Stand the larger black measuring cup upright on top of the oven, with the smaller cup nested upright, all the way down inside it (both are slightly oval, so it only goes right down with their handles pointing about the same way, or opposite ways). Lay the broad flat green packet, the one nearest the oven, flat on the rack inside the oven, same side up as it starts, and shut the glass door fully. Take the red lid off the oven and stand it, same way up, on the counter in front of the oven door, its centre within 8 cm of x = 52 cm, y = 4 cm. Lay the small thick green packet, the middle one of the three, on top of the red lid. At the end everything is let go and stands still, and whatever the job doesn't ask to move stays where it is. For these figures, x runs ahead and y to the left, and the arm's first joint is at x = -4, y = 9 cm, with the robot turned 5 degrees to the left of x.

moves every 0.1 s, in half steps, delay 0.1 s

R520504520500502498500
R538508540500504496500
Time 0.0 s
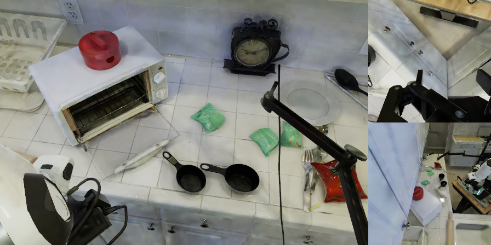C554 R449669296519598504423517439088e505580197

R559514560497504494500
R572518575497504494500
R575520581497504492500
R557514562497502494500
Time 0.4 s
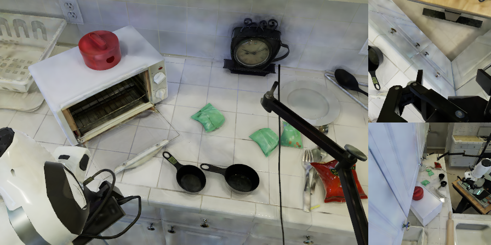C554 R456671303520598503421518442088e502579200

R553512563497502494491
R555510567497500494491
R564512578497502492493
R551508565497500494500
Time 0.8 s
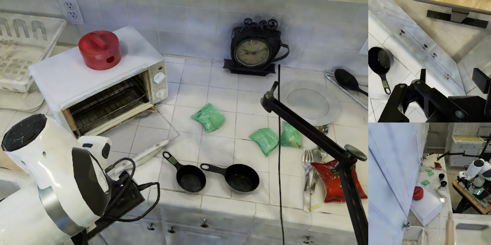C554 R464675310523597502420520444079e498575205

R553514567495500494491
R556516571495500492491
R564520578497502492490
R551516565497502494500
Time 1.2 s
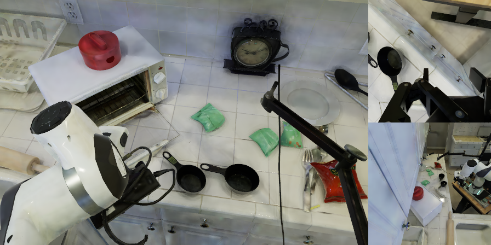C554 R472678318525597500419521445070e494572212

R553520567495502494487
R556522571495500492487
R562524576497500492487
R553520565497500494495
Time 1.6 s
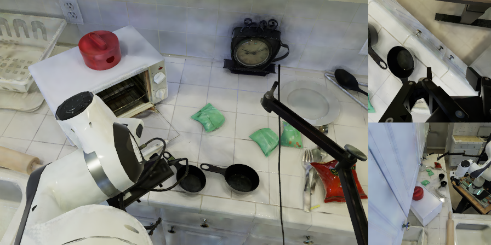C554 R479682326527596498418522447059e491569221

R548520559497500494484
R542516554497500494484
R539514550497498494485
R535510547498498496495
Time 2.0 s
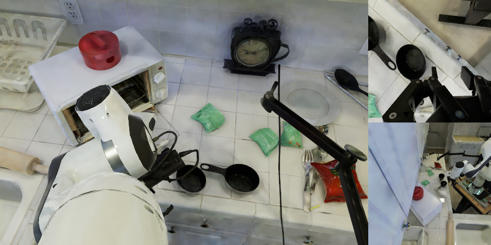C554 R484685331528596496418523448046e489568229

R532508541
R528504537
R526504534500498496500
R525502532
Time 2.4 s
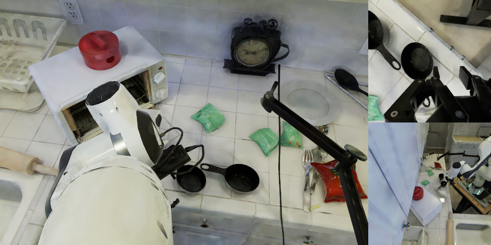C554 R488688336529596495417522448040e488567235

R525502530
R525502530
R521500526
R518496522
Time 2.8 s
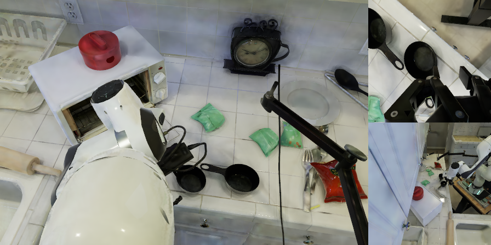C554 R490689337530595495417523449040e488567238

R514494519
R514492517
R514492517
R514492517
